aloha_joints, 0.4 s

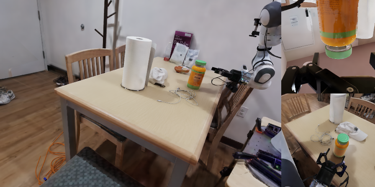R joints -23 45 -37 -124 107 64 -152, 490 -276 151, 84 53 9, -54 84 8, 88. Camera 137 826 408, 58 -69 -43, -71 -69 14
[-0.406, 0.780, -0.642, -2.160, 1.868, 1.114, -2.647, 1.00]

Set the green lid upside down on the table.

[-0.436, 0.824, -0.599, -2.119, 1.922, 1.052, -2.714, 1.00]
